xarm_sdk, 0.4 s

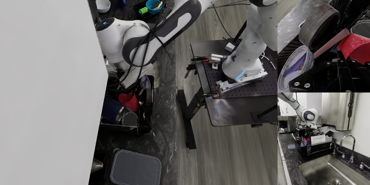R 596 194 181, -23 28 -93, 81 59 -2, 3. Camera 598 572 926, -3 -46 -89, -100 7 0
arm.set_servo_cartesian([596.1, 193.5, 181.3, -178.5, -21.2, 125.4])
arm.set_gripper_position(31)

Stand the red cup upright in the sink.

arm.set_servo_cartesian([597.3, 193.4, 181.3, -178.1, -21.8, 125.3])
arm.set_gripper_position(4)
